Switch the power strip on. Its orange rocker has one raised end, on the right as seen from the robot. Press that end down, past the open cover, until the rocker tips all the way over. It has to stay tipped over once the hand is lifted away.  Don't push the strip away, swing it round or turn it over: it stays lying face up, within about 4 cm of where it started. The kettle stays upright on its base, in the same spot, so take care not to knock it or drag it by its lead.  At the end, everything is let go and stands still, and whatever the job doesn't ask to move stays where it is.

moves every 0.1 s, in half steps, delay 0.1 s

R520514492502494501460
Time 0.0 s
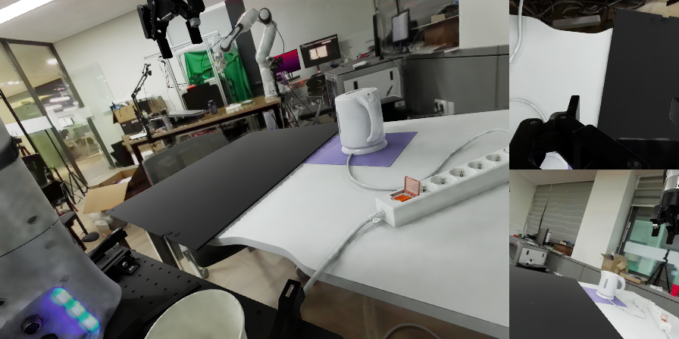C519 R470482384498600496417501556088e399397292

R541526484503490499460
R563542475505484498460
R580552467505480498460
R585556465505478498460
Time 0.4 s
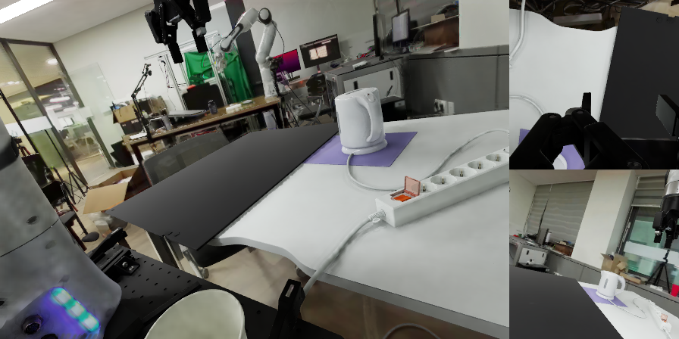C519 R475485382498600497415500553063e401397293

R566542474505484498460
R566542474505484498460
R568544473506482496460
R577550468506478496469
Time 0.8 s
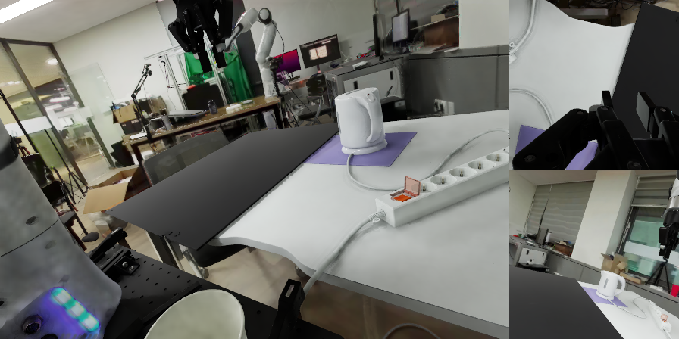C519 R485492378498600500411498546027e404396295

R561540474504482497478
R564542473504482497487
R568544473504480495500
R579550469506478496500
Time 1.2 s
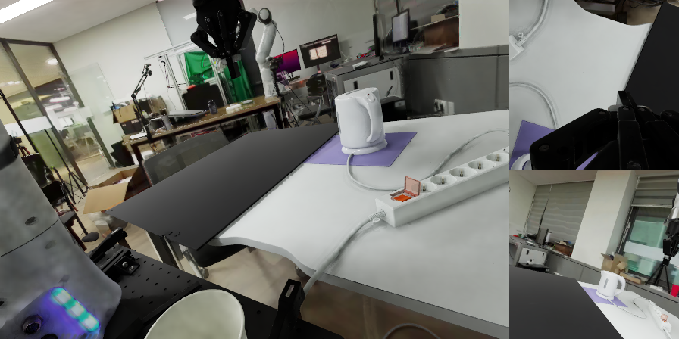C519 R494498374498600503408497538000e408395298

R564542473504484495500
R567544472504484497500
R568546473504482495500
R578550471506478496500
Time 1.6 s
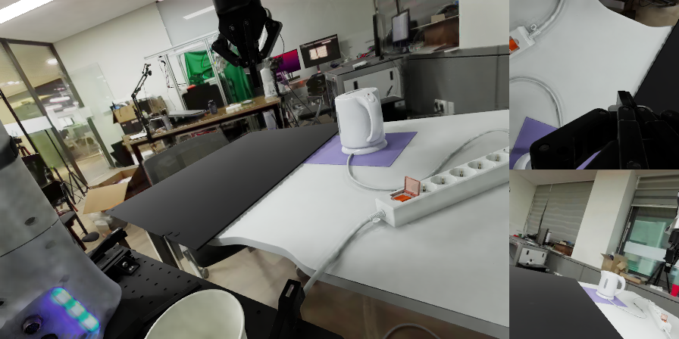C519 R503505370498600505405497531000e414394302

R564540477504482497500
R567542481505484498500
R571544485507482499500
R581550483509480500500
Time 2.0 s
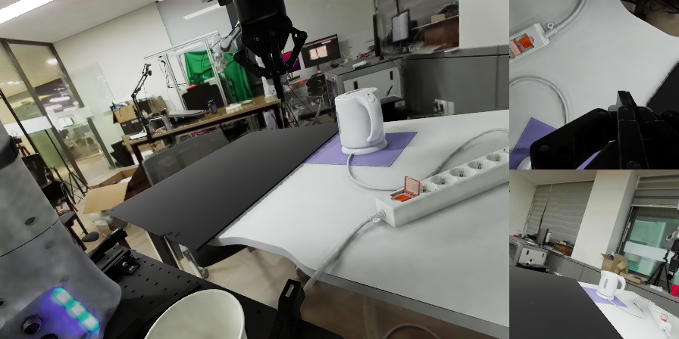C519 R511512365499600507403498522000e420393306

R566540487506484501500
R570542489505484498500
R573546491505482498500
R581552488508480497500
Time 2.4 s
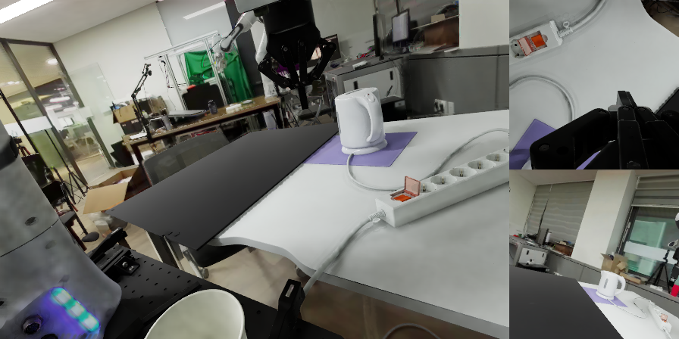C519 R519519361498600510401497515000e427394313

R568542488505484498500
R571548485504484497500
R575550487504482497500
R581558483506480496500
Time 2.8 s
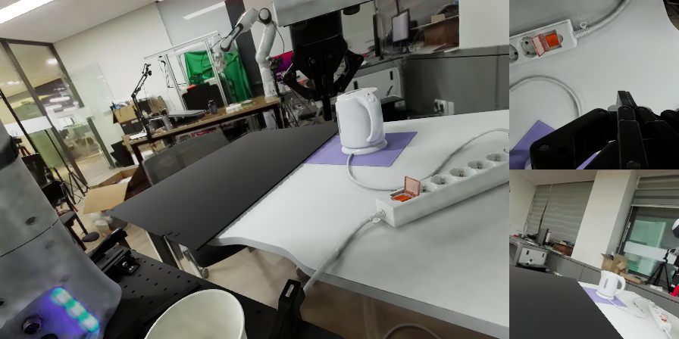C519 R527526359497599512400496507000e435396321

R569546484504484495500
R572552479504484495500
R574556480506482496500
R580564481508480497500
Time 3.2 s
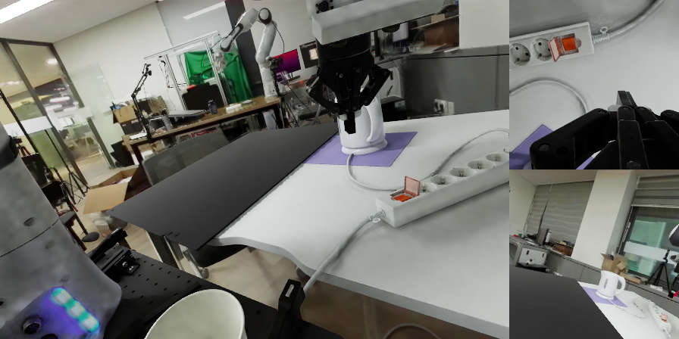C519 R535534356497599514400497499000e443399329

R567552485505484498500
R563558488505484498500
R555556495505484498500
R550554497507484499500
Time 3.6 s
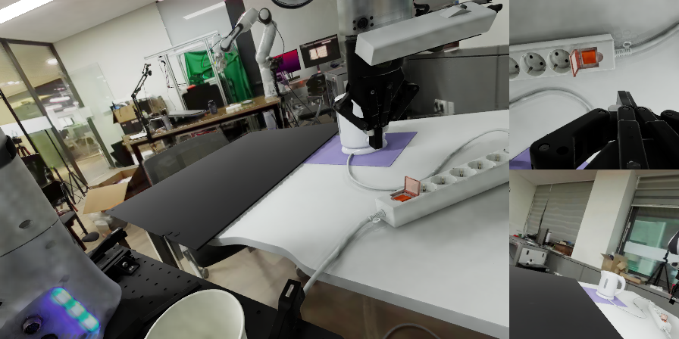C519 R543542352496599516400498491000e452405335

R546546497507486499500
R538540500507488499500
R531534504507490499500
R526528506507492499500
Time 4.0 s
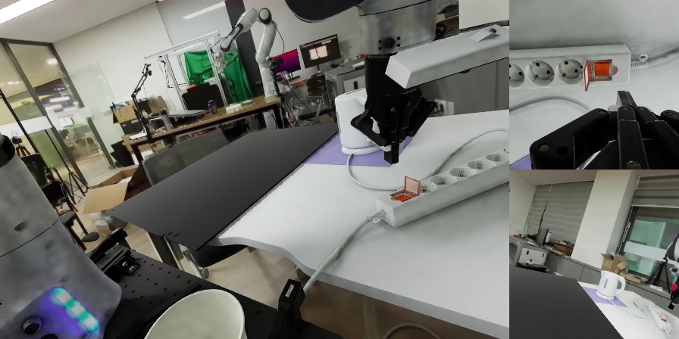C519 R547549350495598517401498485000e458409338

R523522507505494498500
R521518508505494498500
R521514508505494498500
R518514509508496497500
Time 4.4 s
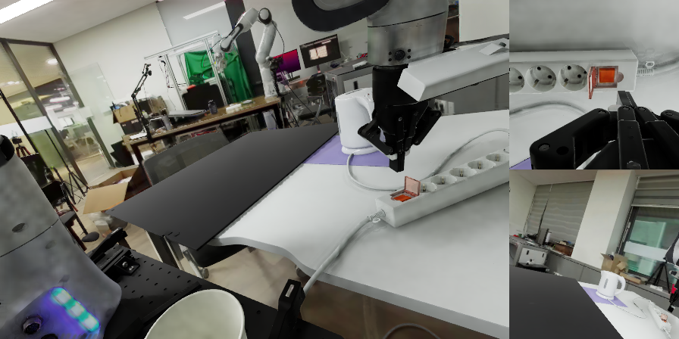C519 R549553350495598517402498482000e462412339

R517516506508496497500
R515514505505496498500
R515510505505496498500
R516504508
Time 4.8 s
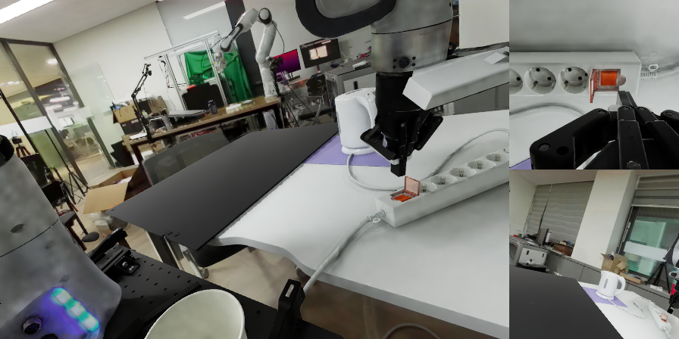C519 R549555350494598518402498480000e463413340

R515502510506498496500
R514500509506500496500
R514498509
R512500503
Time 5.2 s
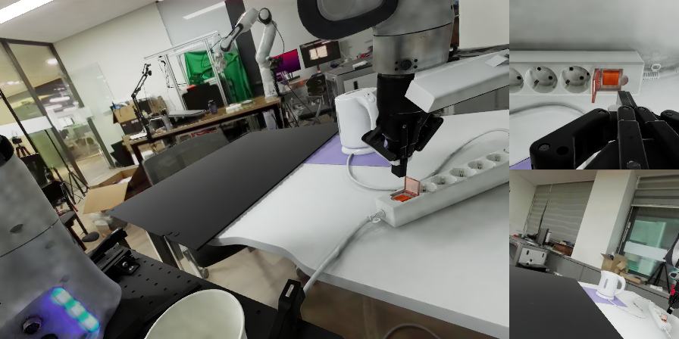C519 R550555351494598519402498479000e464414340

R510500503
R504502500
hold
hold
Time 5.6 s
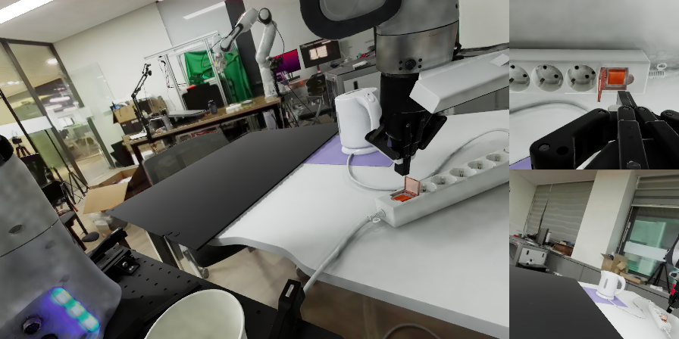C519 R551555351495598521402500479000e464414339

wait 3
R498504499
R497510501
R497512501
R497516501
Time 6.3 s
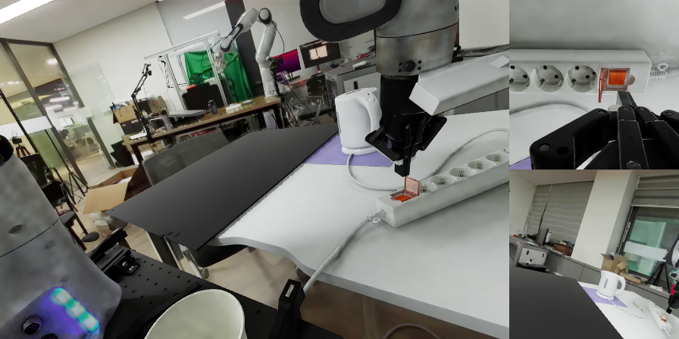C519 R551556351496598521402500480000e465414339

R498520499
R499516497
R501518498
R501518498
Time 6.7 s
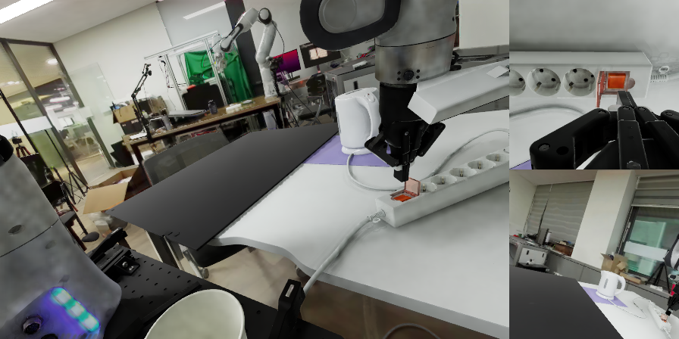C519 R551559351496598520402500480000e466416340

R502514501
R502516501
R502518501
R502516501
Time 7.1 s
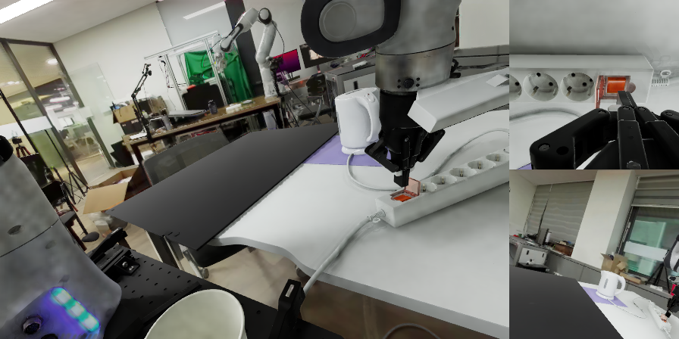C519 R550561351496598520402500480000e467417340

R502516501
R502518501
R504514502
R504516500
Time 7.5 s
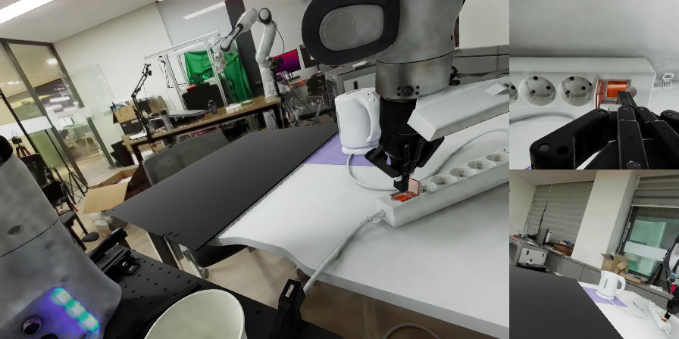C519 R550563351495598520402500480000e468418341

R504516500
R504514500
R503514499
R502512501
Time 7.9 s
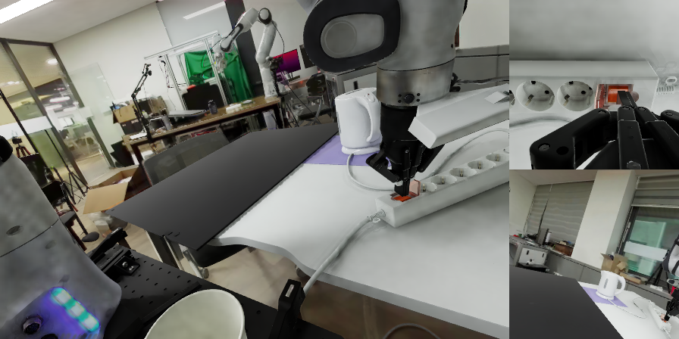C519 R550566351495598520402500480000e469419341

R504510502
R504508502
R504508500
R503508499
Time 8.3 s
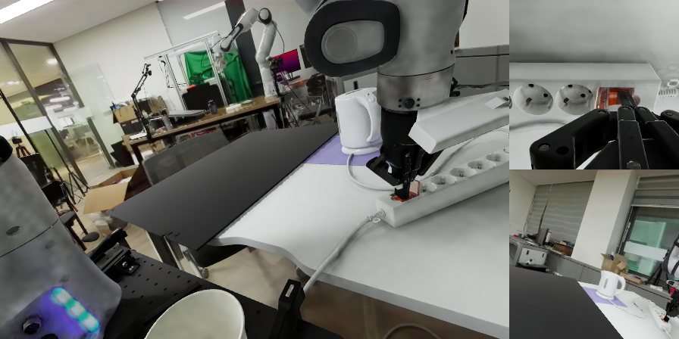C519 R550567351495598520402500480000e470420341

R503508499
R502508501
R502512501
R502516501
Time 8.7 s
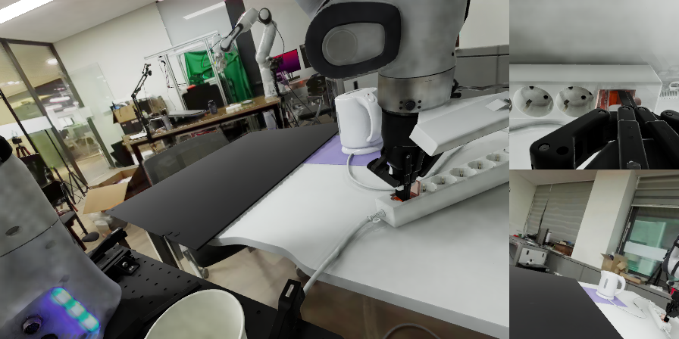C519 R550568351496598520402500480000e470421341

R501520503
R501522503
R501528503
R501530503
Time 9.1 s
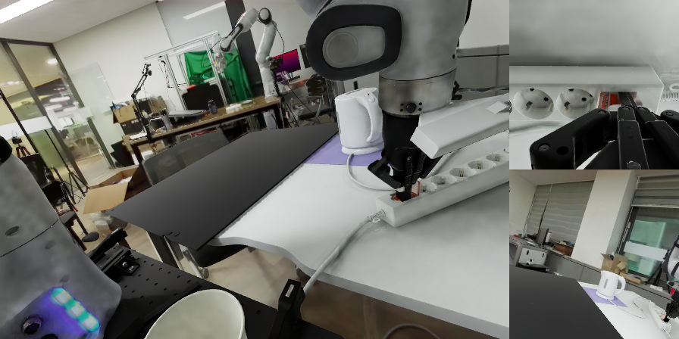C519 R551568351496598521402500480000e471421341

R500500500
R500500500500500500500
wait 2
R498482499
R498464499
R492424498
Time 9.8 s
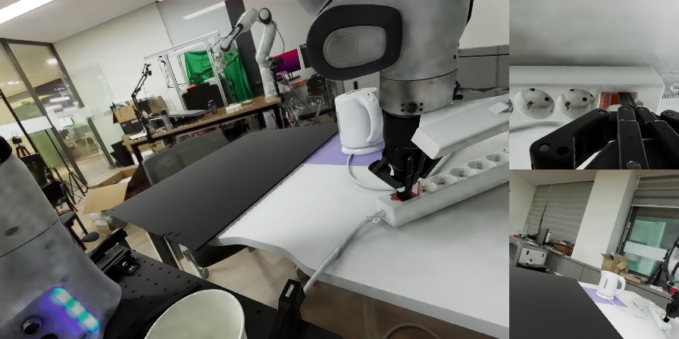C519 R551568351496598521402500480000e470420341

R486386498
R472366493499500502540
R457358493500502504540
R448380493499502506540
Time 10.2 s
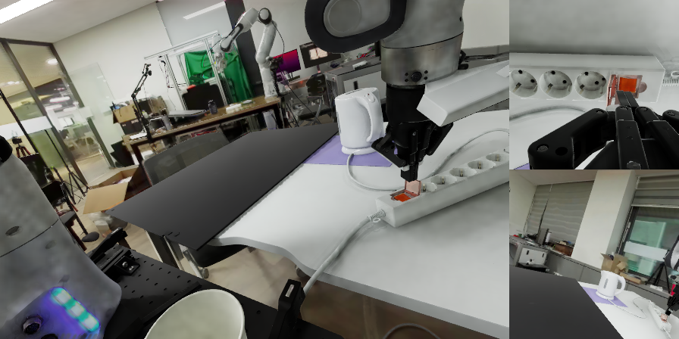C519 R554556351499598522402503479008e466415338

R444404491498502508540
R448440493498502508540
R455468492498502508540
R460484492497502507540
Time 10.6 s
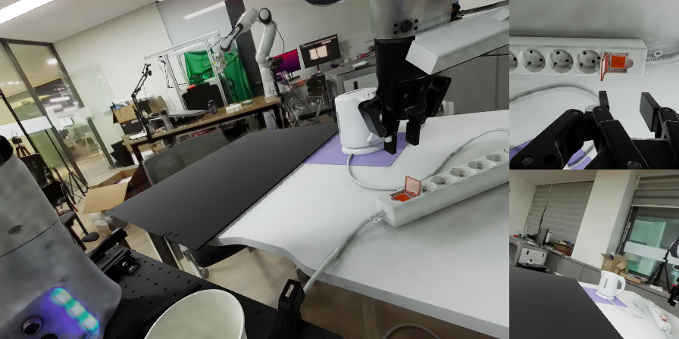C519 R552544351499597523402504480042e458408334

R464490492497500507540
R469490492497500507534
R470488492497500507526
R476486495497502505517
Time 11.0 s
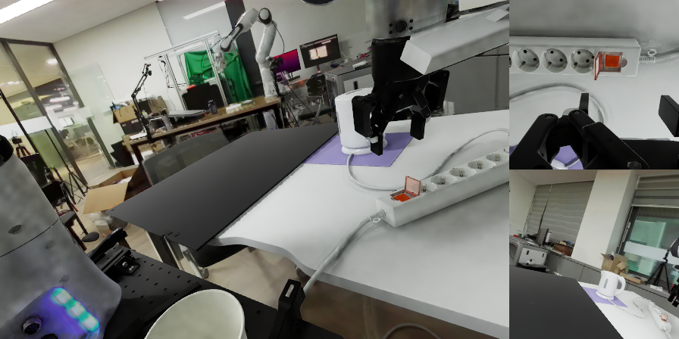C519 R550544351498598522402502479075e457407334

R484488497498502504509
R489492499
R496496500
hold
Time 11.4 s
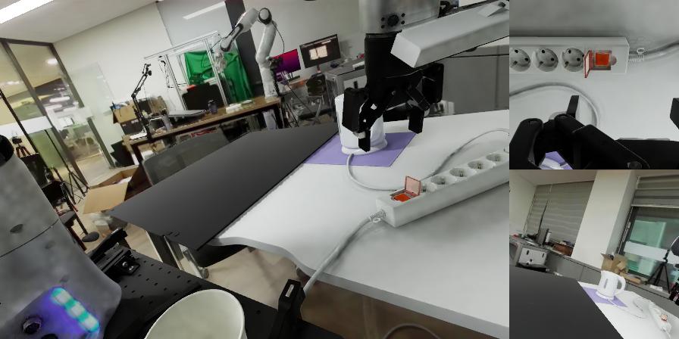C519 R547542350496598521402500480088e455406333

R503504499
R504504500
R504504500
R504504500
R504504500
R504504500
R504504500
R504504500
R504504500
R504504500
R504504500
R504502500
R506502501
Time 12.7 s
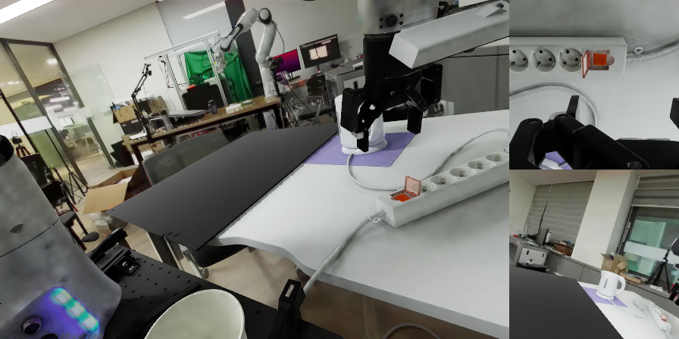C519 R546542350496598521402500480088e455406333

R506500501
R506500501
hold
hold
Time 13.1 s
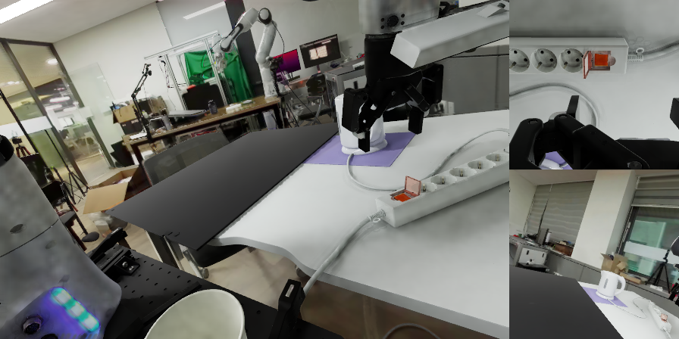C519 R547542350496598521402500480088e455406333

hold
hold
hold
hold
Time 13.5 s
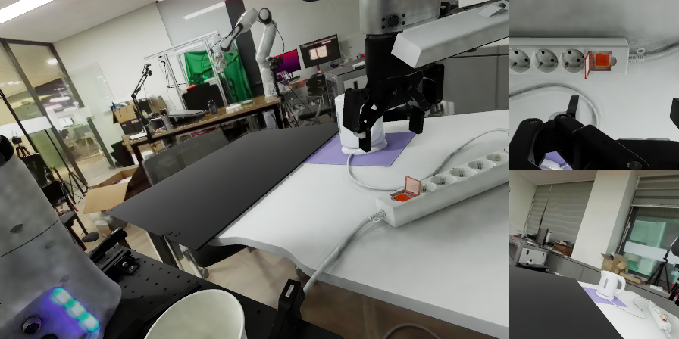C519 R547542350496598521402500480088e455406333

hold
hold
hold
hold
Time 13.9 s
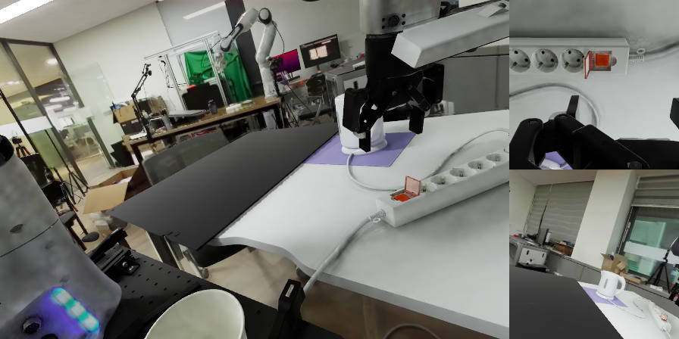C519 R547542350496598521402500480088e455406333

hold
hold
hold
hold
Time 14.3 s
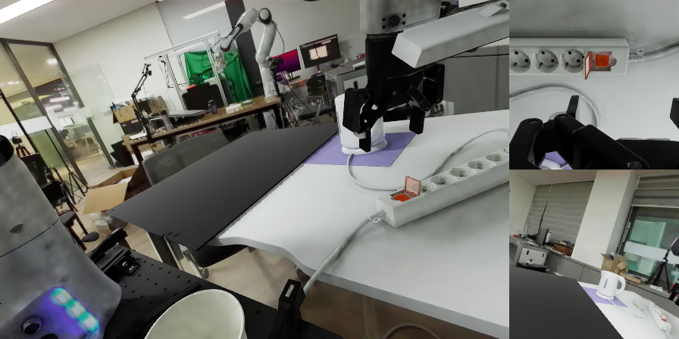C519 R547542350496598521402500480088e455406333

done
